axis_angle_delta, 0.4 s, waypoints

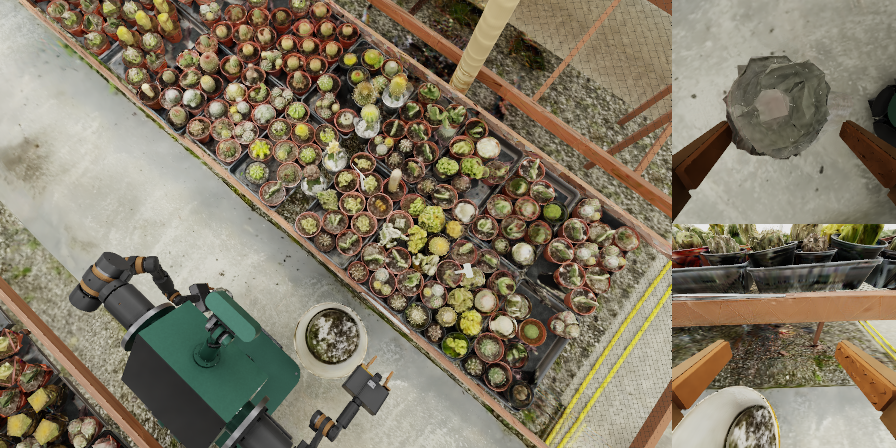R 349 -430 727, 93 -1 -37, -2 -100 -2, 72. L 40 352 178, 28 -12 -95, -39 -92 1, 72. Camera 365 -195 2204, 18 16 -97, 66 -75 0

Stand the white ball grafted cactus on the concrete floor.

right rotation: 0.45 -0.54 0.71 0.1; gripper: 7.1
left position: 0.0 -0.1 -0.1; rotation: -0.70 0.64 0.31 0.4
